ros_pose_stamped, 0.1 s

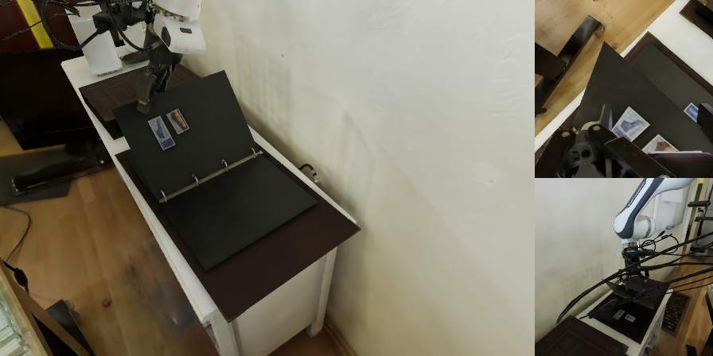R 467 52 183, -29 33 -90, 83 56 -6, 80. Camera 182 -589 570, 50 52 -69, 70 -72 -3
pose: {position: {x: 0.4670, y: 0.0517, z: 0.1829}, orientation: {x: -0.462, y: -0.858, z: -0.077, w: 0.210}}
gripper: {position: 0.0804}

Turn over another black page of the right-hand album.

pose: {position: {x: 0.4511, y: 0.0379, z: 0.1851}, orientation: {x: -0.474, y: -0.851, z: -0.077, w: 0.211}}
gripper: {position: 0.0798}
